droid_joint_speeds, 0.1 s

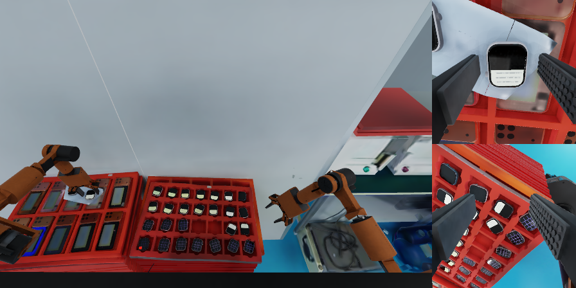R joints 122 -70 -114 -84 40 91 84, 431 -228 121, 18 25 -95, -85 -44 -28, 54. L joints -119 -67 114 -53 -29 72 -15, 556 594 68, 8 5 -100, 17 -98 -3, 58. Torso joints 390. Base. Camera 55 1 926, 69 0 -72, 0 -100 0

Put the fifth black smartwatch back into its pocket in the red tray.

[0.00, 0.00, 0.00, 0.00, 0.00, 0.00, 0.00, 0.24, 0.02, 0.04, 0.00, -0.13, 0.00, 0.12, -0.04, 0.17, 0.000, 0.000, 0.000, 0.00]
